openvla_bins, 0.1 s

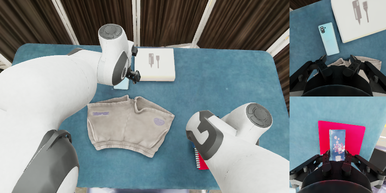R 281 170 777, -2 38 92, 16 91 -37, 47. L -89 -78 855, 3 34 94, 95 27 -13, 85. Camera 857, 2 -38 -93

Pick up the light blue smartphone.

136 133 133 128 129 130 141 122 122 139 127 121 117 255
